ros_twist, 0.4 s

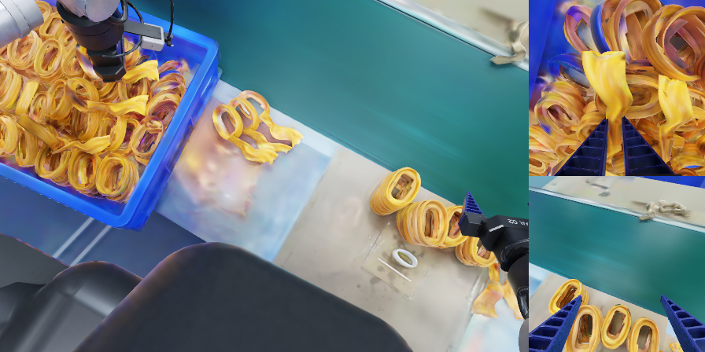R 432 -311 213, 76 23 -60, 30 -95 1, 103. L 380 455 116, -4 5 -100, -82 -57 0, 19. Camera 143 -3 870, 22 11 -97, 44 -90 0

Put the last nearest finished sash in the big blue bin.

right_twist: {linear: {x: 0.000, y: 0.000, z: 0.000}, angular: {x: 0.00, y: 0.00, z: 0.00}}
right_gripper: {position: 0.103}
left_twist: {linear: {x: 0.000, y: 0.000, z: 0.000}, angular: {x: 0.00, y: 0.00, z: 0.00}}
left_gripper: {position: 0.040}
